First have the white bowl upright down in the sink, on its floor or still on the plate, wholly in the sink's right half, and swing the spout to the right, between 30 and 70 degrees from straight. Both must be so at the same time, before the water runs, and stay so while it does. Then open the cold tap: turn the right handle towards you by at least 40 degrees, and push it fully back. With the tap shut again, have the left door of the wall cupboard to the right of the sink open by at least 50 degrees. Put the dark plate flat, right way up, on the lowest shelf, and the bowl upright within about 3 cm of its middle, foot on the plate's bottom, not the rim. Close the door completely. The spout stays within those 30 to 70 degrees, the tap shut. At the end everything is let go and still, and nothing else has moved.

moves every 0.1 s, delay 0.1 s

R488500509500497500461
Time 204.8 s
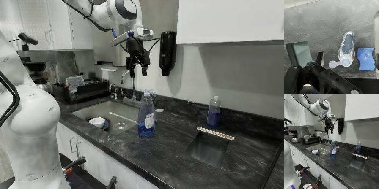C516 R497527411511598481437522574088e417450329

R477500519500495500462
R466500527500493500465
R470500524500494500475
R469500524501495500485
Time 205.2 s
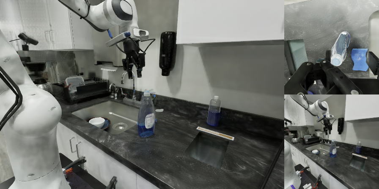C516 R491527416512597481432522570060e416450329

R468500525501495500495
R464500528501494500500
R471499523501496500500
R470501525501496500500
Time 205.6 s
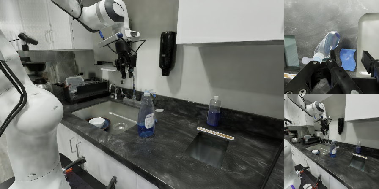C516 R481527423514597482427522565050e416450330

R470502528501495501500
R466504532501494501500
R474502528501496500500
R474505529502495500500
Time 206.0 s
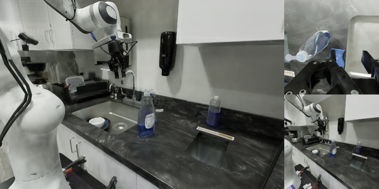C516 R472529429515597483423523559050e415450330

R474508531502495500500
R470511534502494501500
R467516535502493501500
R467519536502492501500
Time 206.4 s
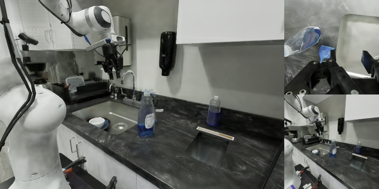C516 R464532436517597484418523553050e416450333

R468522535502492500500
R470526533501492500500
R471529532501492500500
R473532530501492500500
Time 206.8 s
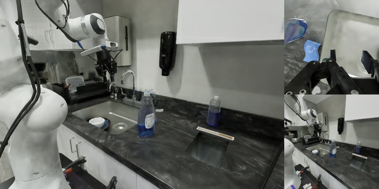C516 R453539445518597487413522544050e418450338

R482524523501495500500
R484526521501495499500
R484527522502494498500
R480531524502493498500
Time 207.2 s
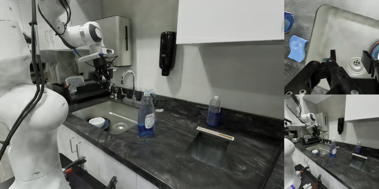C516 R446547451518598488410521537050e420450344

R483526520501494498500
R482528520501494498500
R482529522501493498500
R479532525502492498500
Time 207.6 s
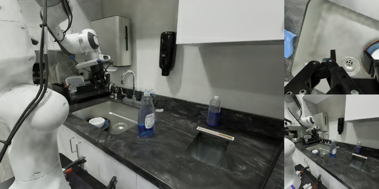C516 R440555457519598490407521530050e421451350

R483526521502494498500
R482527522502494499500
R481528523502494499500
R479531527502493499500
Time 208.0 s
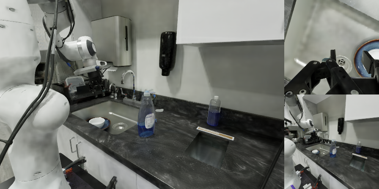C516 R434564462521598492405522522050e423452356

R482525523501494499500
R481526525501494499500
R480527528501493499500
R477531531502492499500
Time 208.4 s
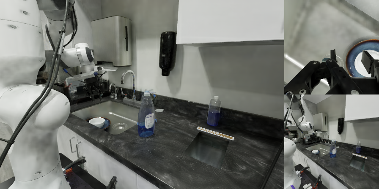C516 R428573466522597494404522515050e425455363

R481525527502494499500
R480527527502494500500
R479528529502494500500
R476531531502493500500
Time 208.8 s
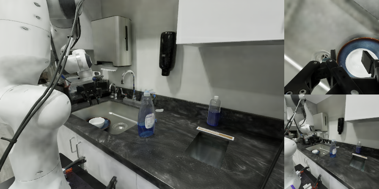C516 R422581472523597496403523506050e426458372

R480525527501495500500
R479527528501494500500
R479529530502494499500
R476532532502493499500
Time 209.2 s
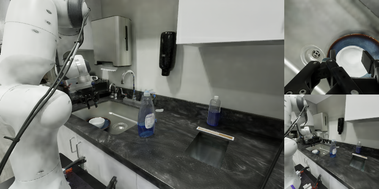C516 R416590477523597498403523499050e427463380

R480527527502495500500
R480529528502494500500
R481530530502493500500
R480531532502493499500
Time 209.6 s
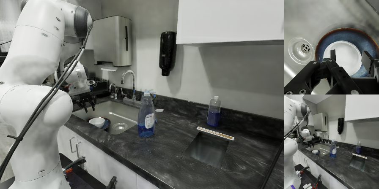C516 R409598482523597500403523491050e427469388

R483527528502494499500
R484525527502495499500
R487521525502496499500
R489518524502496499500
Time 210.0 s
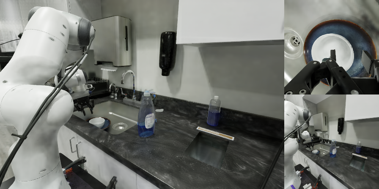C516 R403606487523597501404523484050e426475395

R490516522502497499500
R492513520502497500500
R494511518502498500500
R496509517503498499500
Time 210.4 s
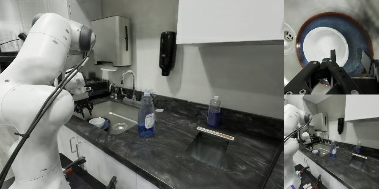C516 R399611490523597502405523481050e425480399

R497508516503497499500
R496507515502497499500
R496507514502498499500
R497506513
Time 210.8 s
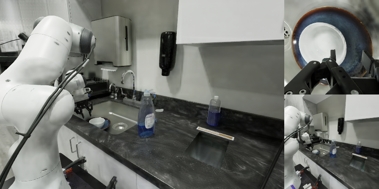C516 R398613492523597503405523479050e424482401

R500504512
R501502510
R502500510
R502500509
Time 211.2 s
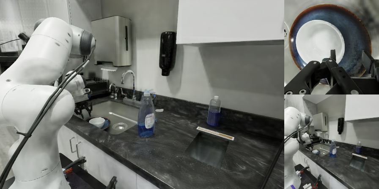C516 R397614493523597503405523478050e424483402

R502500509
R501500507
R500501505
R500501503
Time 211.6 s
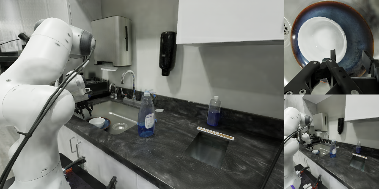C516 R397614495524597505405524478050e424484402

hold
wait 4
R503509498
R506518498
R508526497
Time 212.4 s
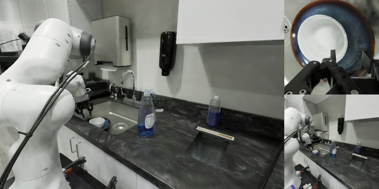C516 R398615496524597505406524478050e423485403

R509531496
R507529497
R505526498
R504522500
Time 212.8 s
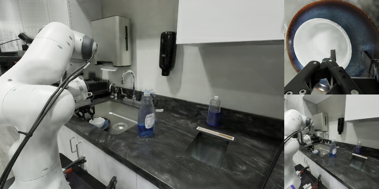C516 R401624495524597505406524477050e424488405

R503519502
R502513502
R500507502
R499503502501501500460
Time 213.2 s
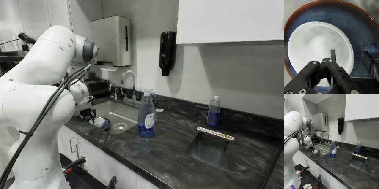C516 R402629495524597505406524477050e424491407

R499500502501501500460
R499499501501501500460
R500499501500501500463
R500500500500501500473
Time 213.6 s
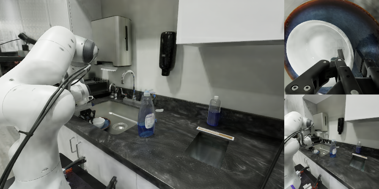C516 R402630495523597505406524477022e424492407

R500500500500500500483
R500500499500500500492
R500499500500500500493
R500499500500500500493
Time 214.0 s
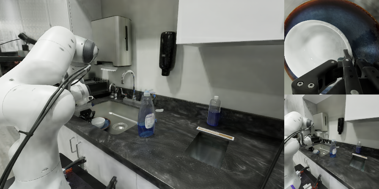C516 R402630495523597505406524478007e424492407

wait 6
R500485500
R500471500
R507462499
R513456496499498500493
R529464490497496500493
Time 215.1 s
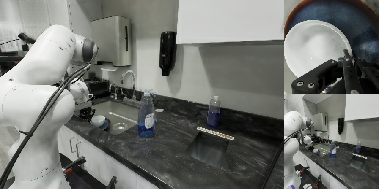C516 R402625498523597508405525479007e425490406

R541476484496494501493
R550487480496492501493
R537493480496494502493
R535495482497493502493
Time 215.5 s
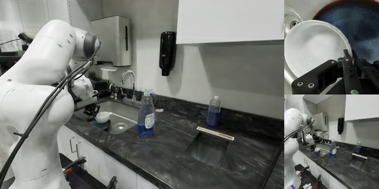C516 R413619498524597508406525475007e429486403

R535494484498491502493
R540493485498490502493
R533492487499492501493
R537491487499492501493
